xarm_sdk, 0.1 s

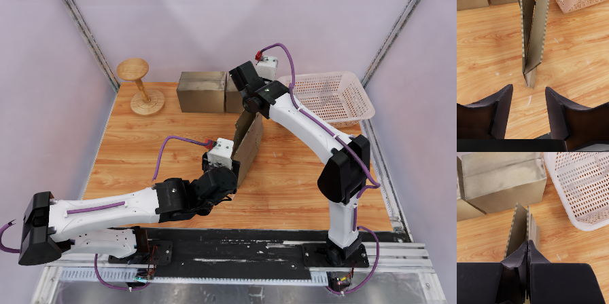R 458 -73 231, 80 -22 -56, -26 -97 0, 2. L 203 32 210, 84 -32 -43, -32 -94 7, 48. Camera -117 14 859, 51 2 -86, 2 -100 -2
right.set_servo_cartesian([458.4, -72.6, 231.5, 179.6, -55.7, -14.6])
right.set_gripper_position(21)
left.set_servo_cartesian([203.4, 31.9, 210.2, 170.8, -64.1, -10.5])
left.set_gripper_position(470)

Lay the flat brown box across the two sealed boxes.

right.set_gripper_position(0)
left.set_servo_cartesian([210.4, 27.7, 208.8, 166.5, -64.8, -7.5])
left.set_gripper_position(692)
